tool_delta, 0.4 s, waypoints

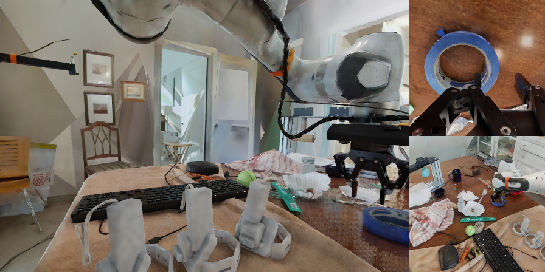R 382 161 461, 11 99 10, -66 0 75, 47. Camera 228, 0 7 100, 100 -3 0

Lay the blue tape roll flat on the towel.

R496497526501496500499
